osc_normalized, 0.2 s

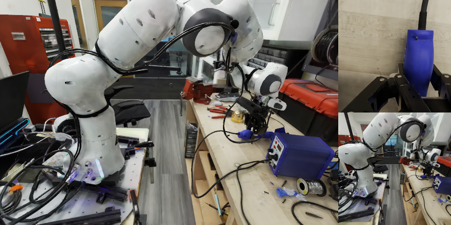R 646 185 28, -11 -3 -99, -12 99 -1, 39. Camera 209 -477 480, 4 89 -45, 100 -4 3

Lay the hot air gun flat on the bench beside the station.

[0.001, 0.001, -0.002, 0.000, 0.001, -0.005, 1.00]
